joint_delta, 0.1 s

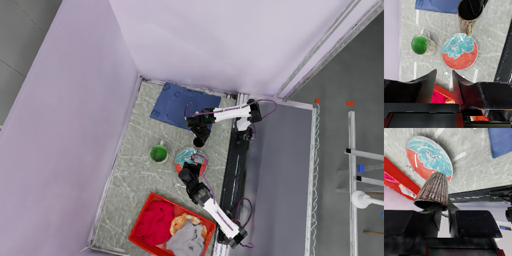R joints 19 85 77 -71 -16 57, 235 -150 176, 8 31 -95, -59 -75 -30, 14. L joints -37 89 93 -54 20 44, 286 38 260, 28 -64 -72, -96 -12 -26, 42. Camera 238 148 1460, 6 -27 -96, -98 -20 0

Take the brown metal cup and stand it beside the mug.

R536549559545494562486 L500500500500500500501
